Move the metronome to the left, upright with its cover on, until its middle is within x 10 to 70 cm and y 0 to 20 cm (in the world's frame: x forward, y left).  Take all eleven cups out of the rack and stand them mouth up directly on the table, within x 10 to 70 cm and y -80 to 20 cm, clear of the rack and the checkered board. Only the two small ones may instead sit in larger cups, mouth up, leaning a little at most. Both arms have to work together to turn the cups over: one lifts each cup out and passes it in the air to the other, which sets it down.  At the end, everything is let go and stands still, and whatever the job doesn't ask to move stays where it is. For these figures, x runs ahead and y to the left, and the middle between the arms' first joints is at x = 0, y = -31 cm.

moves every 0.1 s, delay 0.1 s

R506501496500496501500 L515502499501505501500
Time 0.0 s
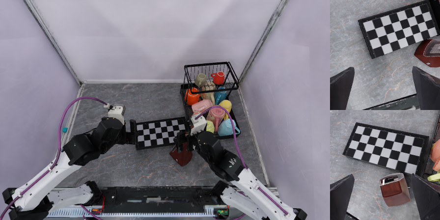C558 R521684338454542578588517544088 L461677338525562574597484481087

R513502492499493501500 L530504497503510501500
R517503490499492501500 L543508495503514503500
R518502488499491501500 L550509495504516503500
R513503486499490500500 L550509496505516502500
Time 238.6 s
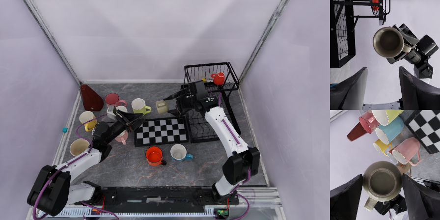C558 R503684376439565546527571435061 L475686362571499570496400502048

R486471483502498514490
R488469485503498512490
R491470485504497511490
R492472485504497510490
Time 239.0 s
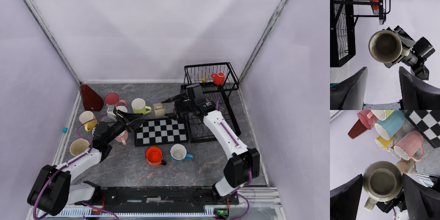C558 R500686374436563544521569431061 L475686362572499570496400502048

R493473484504496509490
R492473485504496509490
R493471485504496508490
R494470487505496508490
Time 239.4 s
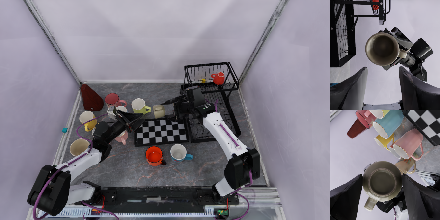C558 R499688372436563543520568429061 L475686362572499570496400502048

R495468488505496508490
R495468489506496508490
R496468489505496508490
R496468489506496507490
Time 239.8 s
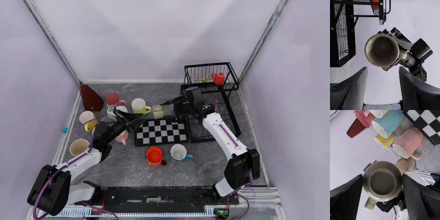C558 R499688372435563542519568429061 L475686362572499570496400502048

R496470490505497507490
R497478493504498505490
R497489498502499503490
R498499501
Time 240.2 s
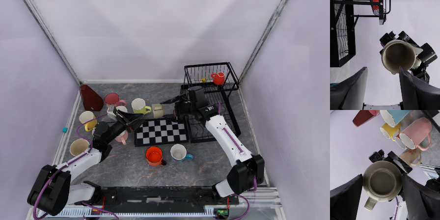C558 R498680369430556544517573433061 L475686362572499570496400502048

R499503503
R500504503
R500504503
R500504503
R500503503
R500504503
R500503503
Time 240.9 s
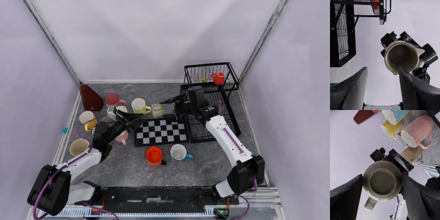C558 R497679369429556543516573433061 L475687362572499570497400503048

R500502502
hold
hold
hold
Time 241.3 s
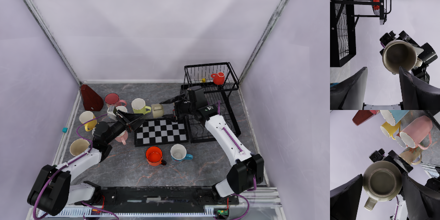C558 R497680369429556543517572433061 L475687362572499570497400503048

hold
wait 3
L507497504501500499500
L515494508503500497500
L523495511503501496500
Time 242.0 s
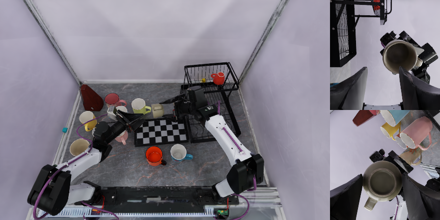C558 R497680369430557543517572433061 L476688362571501570497400504048

L527487512505501495500
L521476511507500494500
L517469510508499493500
L515470508507499494500
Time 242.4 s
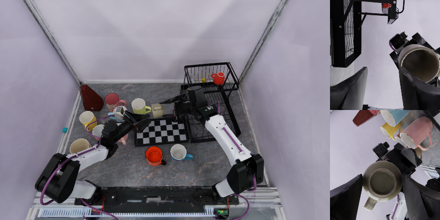C558 R497680369430556543517572433061 L483693364573504569499400507048

L516474507506499495500
L513477506505500495500
L511478506505500495500
R499499498 L512478505505501495500
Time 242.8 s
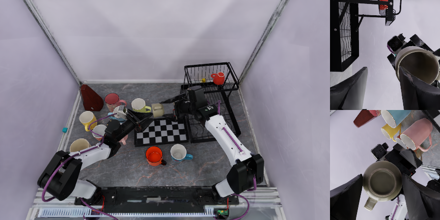C558 R498680370431557545516572433061 L486692366572503570498400506048

R499499497 L514477504505501495500
R498498496 L514476502505501495500
R496498495499497501490 L515476501505502495500
R495498494499497501490 L516476500505503495500
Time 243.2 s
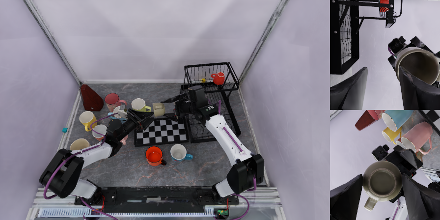C558 R499681371432557546516573433061 L487692367571503571498400506048

R495498494499496501490 L515476499505504495500
R494499492499496501490 L514477498505504495500
R493500491498496502490 L513478496505504495478
R493501491498496502490 L513478496505504495478
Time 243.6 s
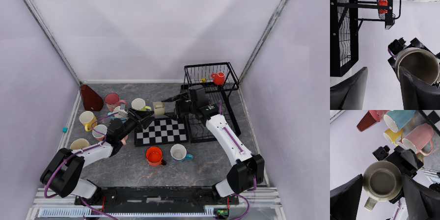C558 R500680372433557547515573434061 L487692368570502571498400505045

R493500491498496502490 L513480496504504496484
R492499491498495502490 L513486495502505497500
R492499491498495502490 L513487495502505498500
R492499491498495502490 L512487495502505498500
R493499491498496502490 L512487495502505498500
R493500491498496502490 L512487495502505498484
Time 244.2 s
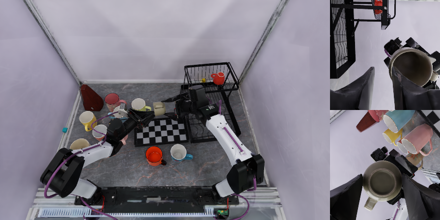C558 R500680372433557547516573434061 L488690368570499572496400503026

R492500491498495502490 L512488495502505498484
R492500491498495502490 L512489495502504498487
R492499491498495503490 L511493494501504498500
R492499491498495503490 L511493494501505498500
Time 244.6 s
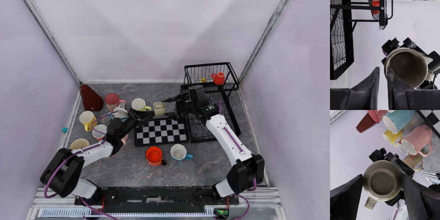C558 R500680372434558548516573434061 L488688369570498572495400501011

R491499491498495503490 L511493494501505499500
R491499491498495503490 L511493494501505499500
R491499491498495503490 L511493494501505499489
R491499491498495503490 L511493494501505499489
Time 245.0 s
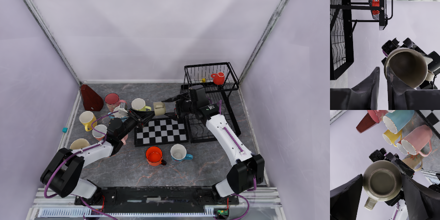C558 R500680372434558548516573434061 L488688369570497572495400501009

R491499491498495503490 L511495494500505499494
R491498491498495503490 L510497493500505499500
R491498491498495503490 L510497494500505499500
R491498491499495503490 L510497494500505499500
R491498492499495503490 L510496494500505499500
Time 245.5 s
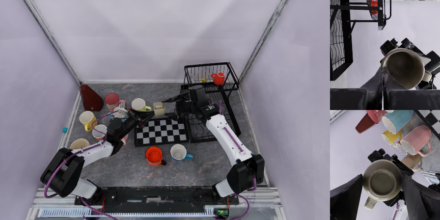C558 R500681372434558547516573433061 L488687369570497572495400501000

R491497492499495503490 L510495493500505499500
R491497492499495503490 L509495493500505499500
R491497492499495503490 L509495493500505499500
R491497492499495503490 L509495493500505499500
R491497492499495503490 L510495493500505499500
R491497492499495503490 L509495493500505499500
R491497492499495503490 L509495493500505499500
R491497492499495503490 L501496490500506499500
R491497492499495503490 L494496487500506499500
R491497492499495503490 L489496485500507499500
R491497492499495503490 L487497484500507499500
R494498495499497502490 L486498487499505499540
